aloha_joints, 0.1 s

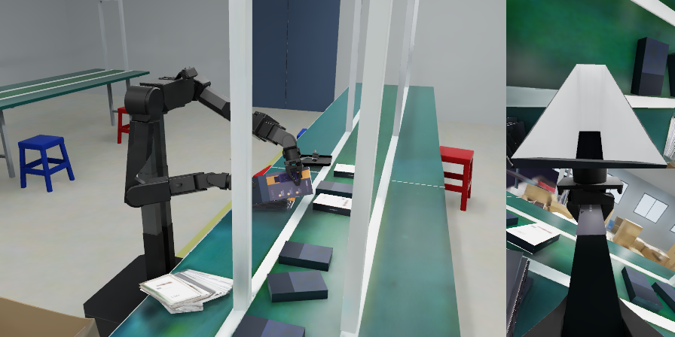R joints 2 13 35 -103 18 -24 19, 420 -94 149, 99 12 -6, 13 -91 40, 30. L joints 62 -1 -63 60 87 55 -48, 594 -59 170, 34 -35 -87, 13 -90 42, 35. Camera 993 -1665 832, -32 88 -34, 94 34 0
[1.082, -0.010, -1.103, 1.054, 1.519, 0.959, -0.833, 0.35, 0.036, 0.231, 0.602, -1.795, 0.314, -0.416, 0.335, 0.30]

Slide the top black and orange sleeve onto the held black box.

[1.082, -0.011, -1.103, 1.054, 1.519, 0.959, -0.832, 0.27, -0.054, 0.201, 0.596, -1.738, 0.296, -0.394, 0.360, 0.00]
